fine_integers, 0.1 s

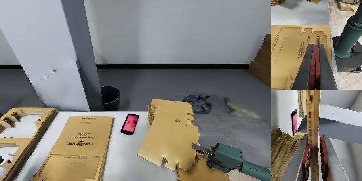R 513 -255 155, 46 88 -4, -15 12 98, 8. L 355 398 195, 3 -84 -55, -100 -3 0, 0. Base. Camera 204 -1 682, 81 0 -58, 0 -100 0
51326,-25470,15502,2928,19671,17997,832,35465,39839,19514,16509,-15997,8945,0,0,0,0

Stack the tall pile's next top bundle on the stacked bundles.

49662,-27854,13761,1912,20933,18232,0,35472,39829,19513,16518,-15990,8947,0,2,5,7
